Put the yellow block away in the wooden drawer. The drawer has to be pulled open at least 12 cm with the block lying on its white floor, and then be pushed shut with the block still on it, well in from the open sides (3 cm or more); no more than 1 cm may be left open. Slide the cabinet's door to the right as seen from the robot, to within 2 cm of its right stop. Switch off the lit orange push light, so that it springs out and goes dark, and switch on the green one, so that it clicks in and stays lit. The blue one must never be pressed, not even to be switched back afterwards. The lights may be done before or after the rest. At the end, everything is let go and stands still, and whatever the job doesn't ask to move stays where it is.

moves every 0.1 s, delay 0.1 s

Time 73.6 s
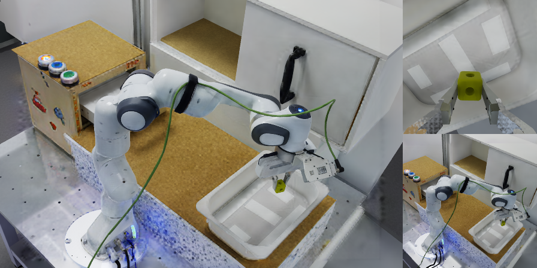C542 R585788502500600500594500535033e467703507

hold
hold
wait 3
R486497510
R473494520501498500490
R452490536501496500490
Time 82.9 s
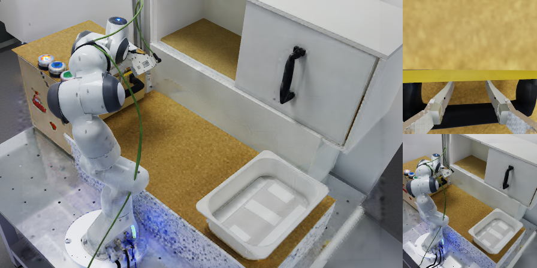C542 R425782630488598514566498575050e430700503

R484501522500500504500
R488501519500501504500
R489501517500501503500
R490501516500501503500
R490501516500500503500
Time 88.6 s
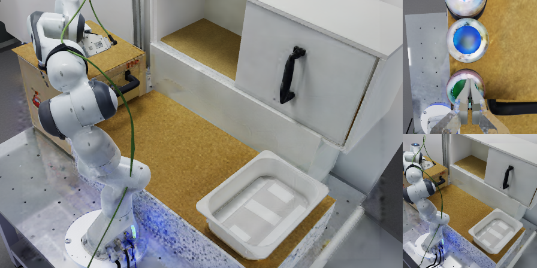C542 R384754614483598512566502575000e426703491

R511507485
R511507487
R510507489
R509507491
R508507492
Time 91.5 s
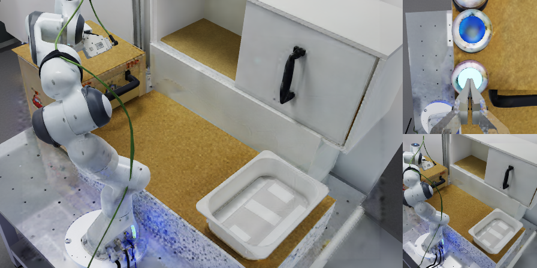C542 R385750610484598515566500575000e423705486

R459477541504501507500
R456482546503502508500
R456483549503502509500
R458482548503502509500
R457481549504502508500
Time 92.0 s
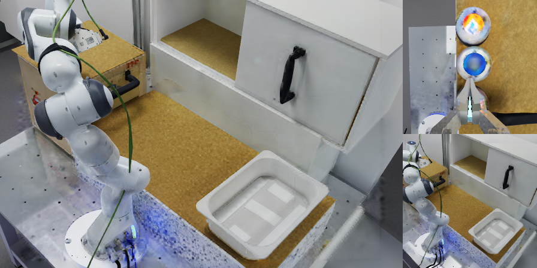C542 R373748619479596520565499576000e423703493

R457480549505502508500
R458480547505502507500
R459483545504502508500
R462486544504502508500
R471486537503502508500
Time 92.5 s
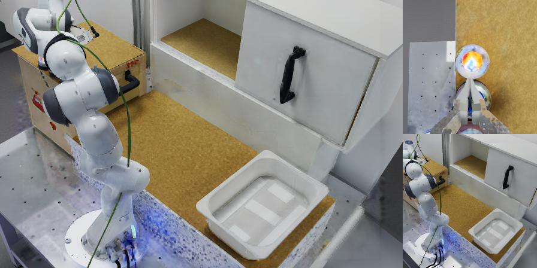C542 R361749630475594524565498576000e426701505

R478491531502502506500
R484495525502502505500
R487492521502503504500
R489493518502503504500
R491495515502503503500
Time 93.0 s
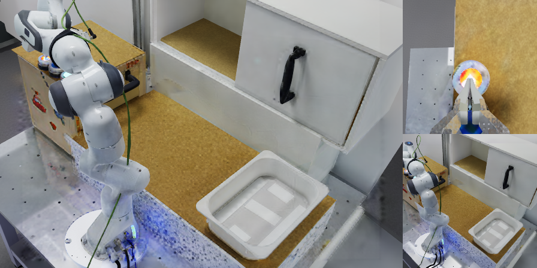C542 R357752635471593525564500576000e429701512

R492496514502503503500
R493497513502503503500
R493496511502503503500
R494499509502503503500
R494499509501503503500
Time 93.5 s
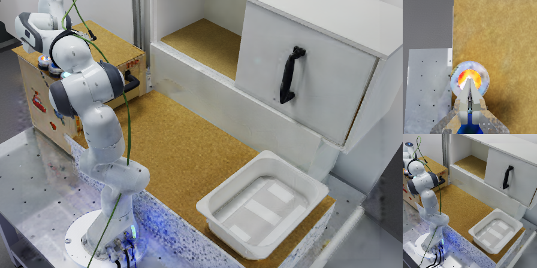C542 R357754636471592525565499576000e429701513

R495502507501502503500
R495504505500502503500
R495505505500502502500
R495505504500502502500
R495505504500502502500
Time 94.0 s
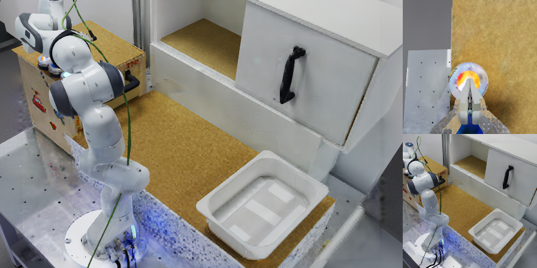C542 R357754636471592527565499576000e429701513

R495505504500502502500
R496505503500502502500
R496505503500502502500
R496505503499502502500
R496505503499502502500
R496505503499502502500
R496505503499502502500
R496505503499502502500
R496505503499502502500
R496505503499502502500
R496492503499502502500
R496478503499502502500
R501462501499502502514
R506446499499502502508
R521437494501502503540
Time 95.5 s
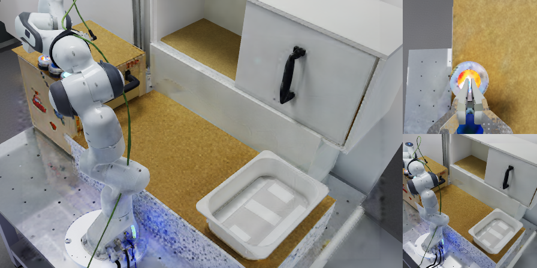C542 R357753636471592525565499576007e428701512

R533435488502503503540
R539443484503502503540
R541451481503501502538
R526464486503501502525
R513476492503501502509
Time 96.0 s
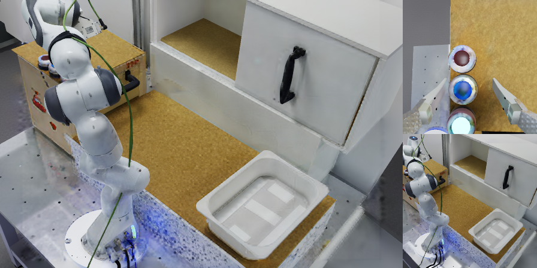C542 R370738631471592525566501575075e427701504

R501484498502501502500
R496488501502500503500
R496487502501500503500
R496485503502500503500
R497485504502500503500
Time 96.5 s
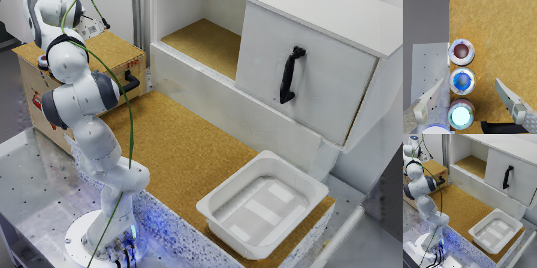C542 R373736629472592525567500575079e426701500

R497487504502500502500
R497491504
R497496503
R498499502
R498501502
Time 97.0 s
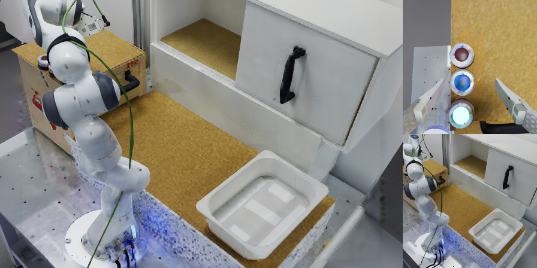C542 R372732629470591528566499575079e427701500

R499502502
R499502502
R499502502
R499502502
R499502502
R499502502
R499501502
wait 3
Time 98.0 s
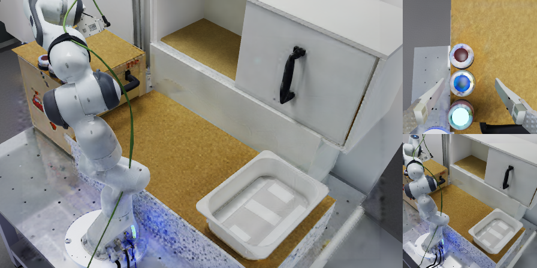C542 R372733630469591527566500575079e427701501

hold
hold
hold
hold
hold
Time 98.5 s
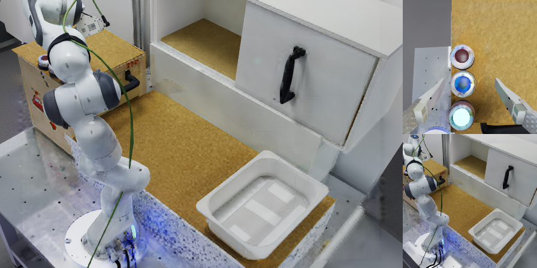C542 R372732630469591527567500575079e427701501

hold
hold
hold
hold
hold
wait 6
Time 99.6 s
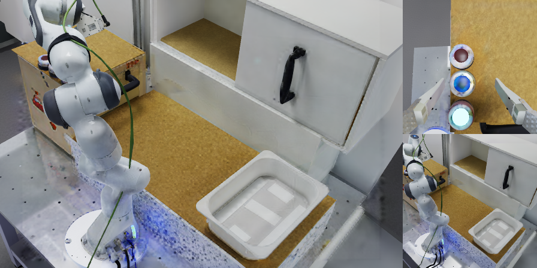C542 R372733630470591527567500575079e427701501

done
